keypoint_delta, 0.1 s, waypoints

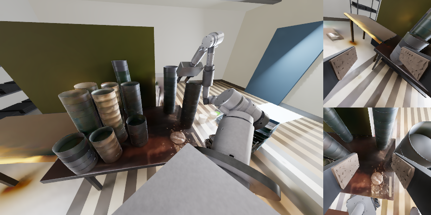R 157 196 695, -19 78 59, 96 3 27, 57. L -598 485 -21, -59 38 72, 65 -31 70, 78. Base. Head -40 32. Camera 747, 0 54 84, 100 -1 0

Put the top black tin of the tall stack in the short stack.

R531464603535528474508527454 L500500500500500501500500500 B500500500 E501500
